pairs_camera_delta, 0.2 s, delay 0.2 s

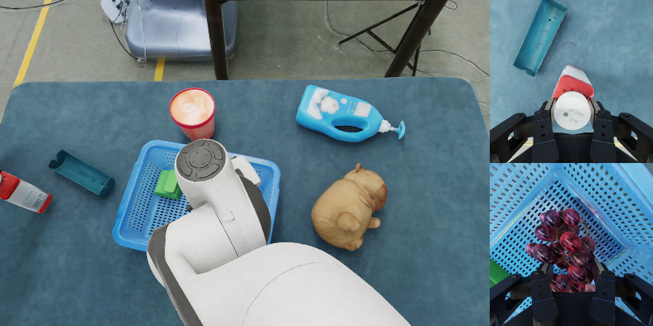R -56 119 761, 1 38 92, 55 77 -33, 46. L -534 33 700, 4 38 93, 1 93 -38, 39. Camera 843, -3 -38 -92

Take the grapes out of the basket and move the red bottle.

R: position x=+42 y=-108 z=-24 rotation rx=-0.8 ry=-8.5 rz=-23.4 grip=-40 | L: position x=+38 y=-82 z=-2 rotation rx=-0.4 ry=-0.3 rz=-0.4 grip=-39
